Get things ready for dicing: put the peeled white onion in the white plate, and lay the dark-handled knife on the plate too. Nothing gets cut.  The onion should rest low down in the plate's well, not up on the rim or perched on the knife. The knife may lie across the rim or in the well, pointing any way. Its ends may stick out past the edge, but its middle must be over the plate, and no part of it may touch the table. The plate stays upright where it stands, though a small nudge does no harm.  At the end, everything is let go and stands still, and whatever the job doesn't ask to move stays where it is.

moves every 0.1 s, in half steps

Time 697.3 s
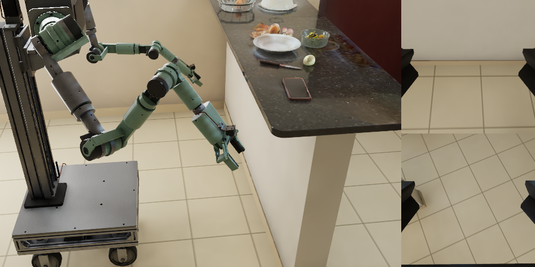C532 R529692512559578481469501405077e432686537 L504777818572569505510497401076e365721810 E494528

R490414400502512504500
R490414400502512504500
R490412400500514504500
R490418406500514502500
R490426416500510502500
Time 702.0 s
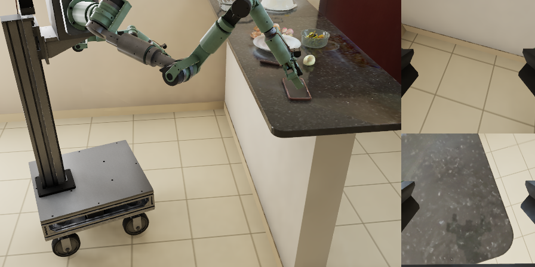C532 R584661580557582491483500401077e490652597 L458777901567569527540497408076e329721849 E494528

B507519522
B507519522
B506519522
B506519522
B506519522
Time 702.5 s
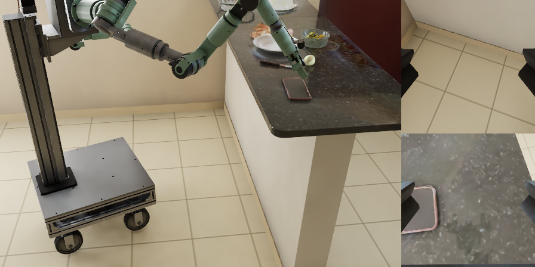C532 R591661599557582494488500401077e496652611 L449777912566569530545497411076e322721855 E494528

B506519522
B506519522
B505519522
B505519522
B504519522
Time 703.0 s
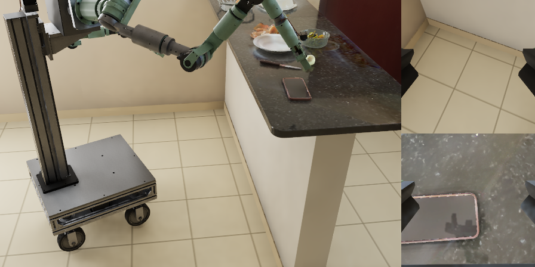C532 R597661618557582496493500400077e502652625 L439777924564569534549497413076e315721859 E494528

B504519522
B504520521
B505520521
B505520521
B505520522
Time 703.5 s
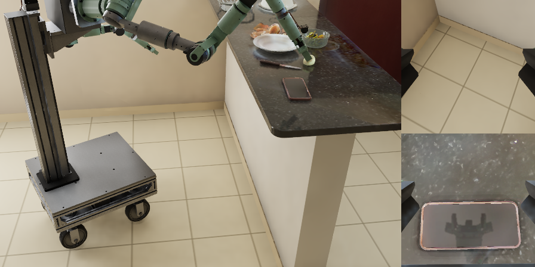C532 R601661635557582499498500400077e506652637 L429777933563569537553497415076e309721863 E494528

B505519522
B505519522
B504519522
B504520522
B504520522
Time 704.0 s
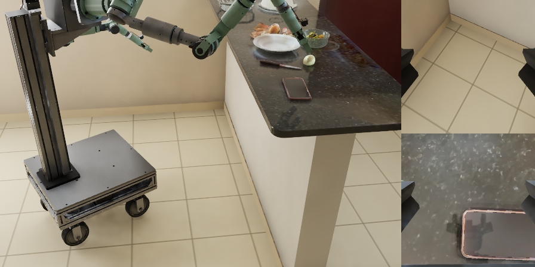C532 R605661656557582502503500400077e510652653 L417777944561569540558497418076e300721868 E494528

B505520522
B505520522
B505520522
B505520522
B505519522
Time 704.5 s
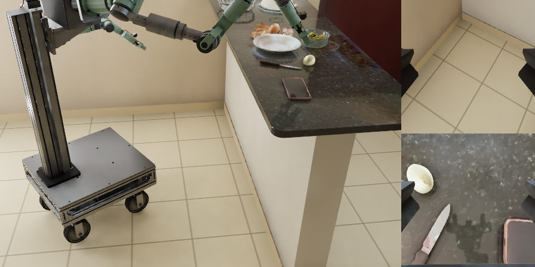C532 R608661676557582505509500400077e513652668 L405777954558569543562497421076e293721872 E494528

B505519522
B505519522
B505520522
B505520521
B505520522
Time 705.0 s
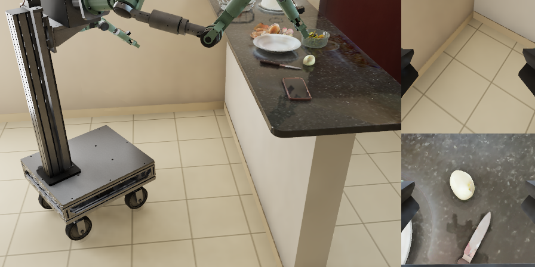C532 R610661695557582508514500401077e515652682 L393777963556569546566497425076e285721875 E494528

B503515516
B502510510
B501506506
hold
hold
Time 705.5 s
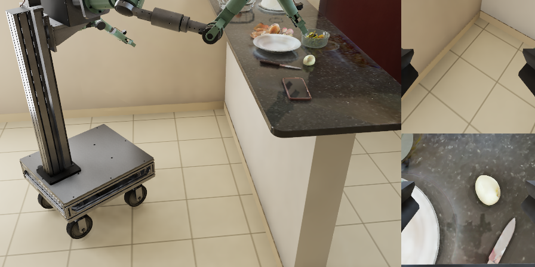C532 R610661705557582510516500401077e516652690 L387777967555569548568497427076e281721876 E494528

hold
hold
E290490
E290490
E337496
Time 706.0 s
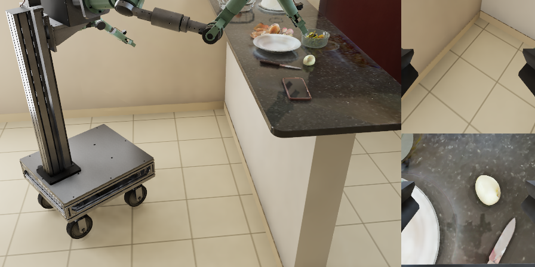C532 R610661705557582510516500401077e516652690 L387777967555569548568497427076e281721876 E469526

E407499
E474500
hold
hold
R503512494498494502500
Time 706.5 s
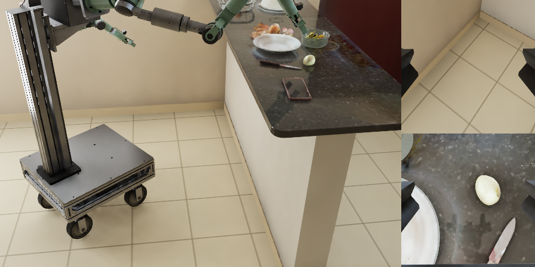C532 R610661705556582510517500401077e516652689 L387777967555569548568497427076e281721876 E452526

R505524486498488504500
R508542473499482506495
R511556467497476508495
R511552467499478508494
R509544471499480506500
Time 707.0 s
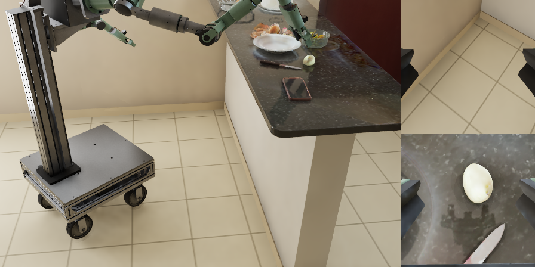C532 R613673698548586518536499407071e514651684 L386777967555569548568497427076e281721876 E452526

R506532479499486506500
R503520486500492504500
R501508492
hold
hold
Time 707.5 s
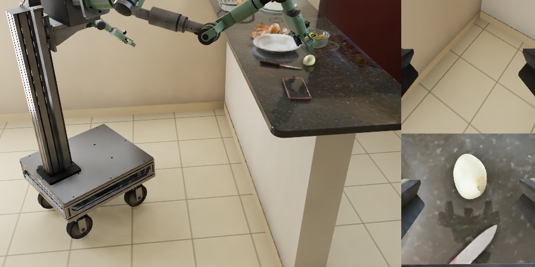C532 R614677695545587521541500409071e514650682 L386777967555569548568497427076e281721876 E452526

hold
R506510503
R513522507
R519534508500500500494
R521542510500500500494
R521540510500500500494
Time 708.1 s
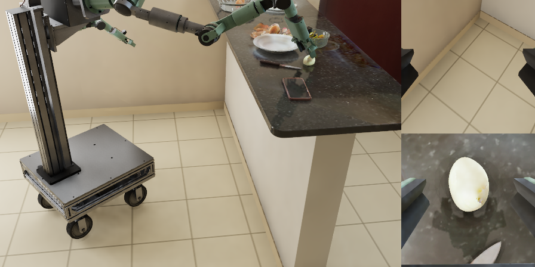C532 R618685697546586521541500409065e514651683 L386777967555569548568497427076e281721876 E452526

R521540510
R515530507
R509520505
R504508504500500500460
R502502502500500500460
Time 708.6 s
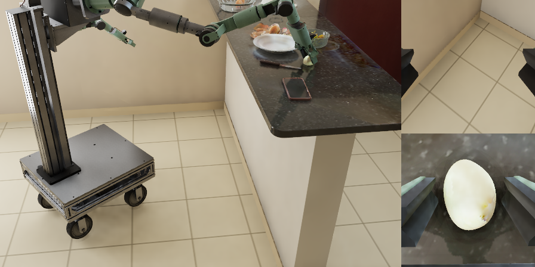C532 R621691698546586521541500409047e514653685 L386777967555569548568497427076e281721876 E452526

R502500500500500500460
R500498500500500500460
R500498500500500500460
R500500500500500500460
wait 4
R496484504500502500490
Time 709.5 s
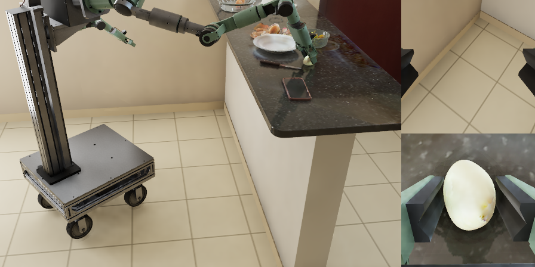C532 R621690698546586520541500409041e514652685 L387777967555569548568497427076e281721876 E452526

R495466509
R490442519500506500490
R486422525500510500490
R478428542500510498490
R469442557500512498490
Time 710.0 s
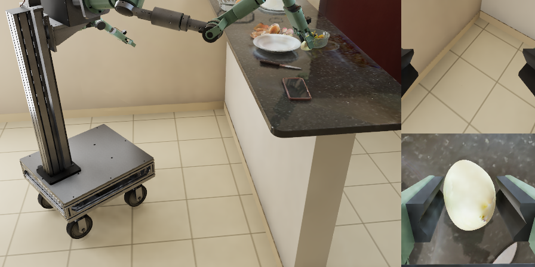C532 R617675705548586516533500406041e516651691 L387777967555569547568497426076e281721876 E452526

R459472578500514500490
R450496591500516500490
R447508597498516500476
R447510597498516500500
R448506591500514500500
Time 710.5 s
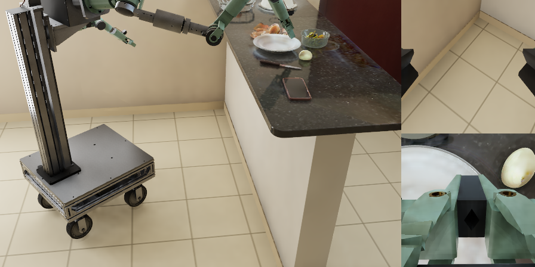C532 R603674729550586508517500401000e516660704 L387777967555569547568497426076e281721876 E452526

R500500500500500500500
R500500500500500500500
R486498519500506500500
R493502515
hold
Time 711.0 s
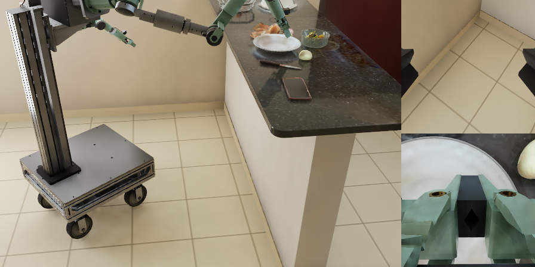C532 R601675733549587508516500401000e516661708 L387777967555569547568497426076e281721876 E452526

hold
hold
R505500489502508500514
R510500481502516500509
R521504468500528500528
R528506455500536500521
